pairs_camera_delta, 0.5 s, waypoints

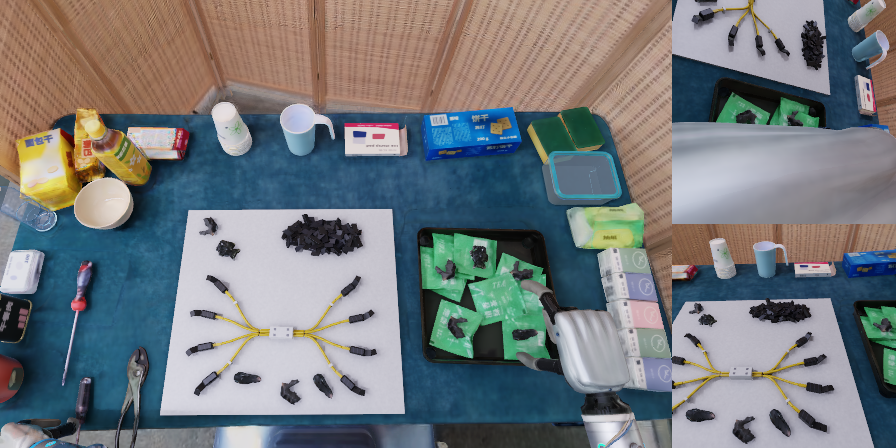R 295 152 625, -58 -11 81, -1 -99 -14, 100, tips -29 63 140, -36 153 138, -48 81 99, -53 75 77, -67 75 62. L -486 355 721, 7 0 100, -100 3 7, 15, tips -2 93 114, 16 110 143, 21 86 90, 34 80 75, 51 84 68. Camera 840, 0 -37 -93

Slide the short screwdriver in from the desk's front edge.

L: position x=+11 y=+26 z=-4 rotation rx=+0.0 ry=+1.5 rz=-0.7 grip=+6 thumb thumb_x=+0 thumb_y=+0 thumb_z=-1
